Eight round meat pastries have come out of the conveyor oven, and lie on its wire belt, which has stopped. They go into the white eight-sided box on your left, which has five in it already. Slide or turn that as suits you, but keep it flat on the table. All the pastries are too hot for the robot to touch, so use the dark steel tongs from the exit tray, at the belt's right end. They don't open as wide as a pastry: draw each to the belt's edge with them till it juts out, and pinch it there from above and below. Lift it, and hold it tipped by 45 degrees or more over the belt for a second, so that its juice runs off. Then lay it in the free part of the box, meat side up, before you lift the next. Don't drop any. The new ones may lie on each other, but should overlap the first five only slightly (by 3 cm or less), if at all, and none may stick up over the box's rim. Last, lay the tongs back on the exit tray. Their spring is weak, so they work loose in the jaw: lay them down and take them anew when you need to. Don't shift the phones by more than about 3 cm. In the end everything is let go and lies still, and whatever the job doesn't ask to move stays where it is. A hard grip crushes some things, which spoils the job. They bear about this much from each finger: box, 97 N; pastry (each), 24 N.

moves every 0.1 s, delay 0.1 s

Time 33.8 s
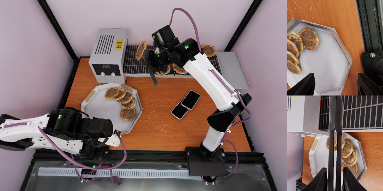C559 R498630368451576542585553502017 L456661299525594524477530407050

R491497470495500510500 L506495496496507501500
R490498470495500511500 L506495496495507501500
R487496463493500514500 L507495495494509501500
R483496461493500516500 L508494494492510501500
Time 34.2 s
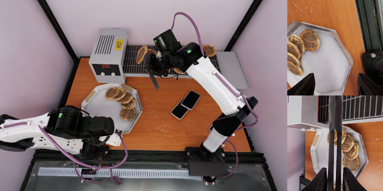C559 R499631362448576539582557500017 L458660299525594523474529408050

R483502458491500516500 L510492493492511500500
R481506455489499518500 L512491493491512499500
R479506456489499520500 L512491492491513499500
R478507460489499520500 L512491493490513498500
